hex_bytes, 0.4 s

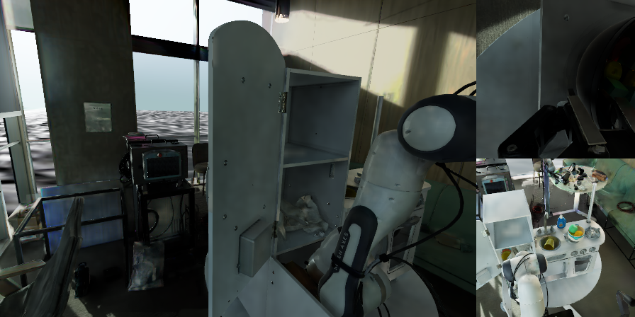R 207 613 636, -24 90 36, -47 -43 77, 33. Camera 743, 1 22 98, 100 -3 0

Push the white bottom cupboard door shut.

7FF7F78068037FA80856B
